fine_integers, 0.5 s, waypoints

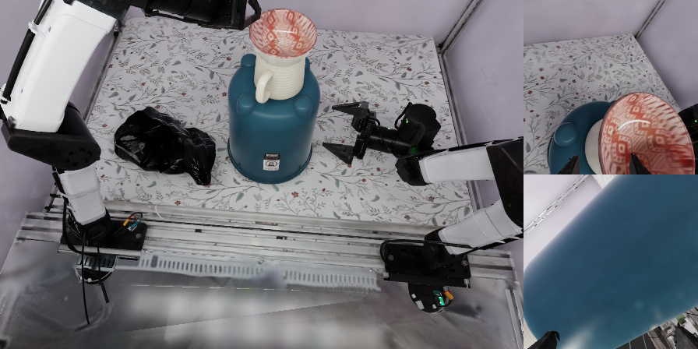R 273 -143 152, 26 96 -10, -58 7 -81, 94. L 304 63 421, 58 -54 -61, -43 -84 33, 38. Camera -155 4 768, 42 2 -91, 8 -100 2
27267,-14284,15207,-15163,7206,2652,9362,30434,6291,42071,24129,-3894,10014,3807

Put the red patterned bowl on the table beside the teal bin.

27305,-14197,15190,-15272,7100,2661,9400,31285,5815,42995,23780,-3463,10475,3774
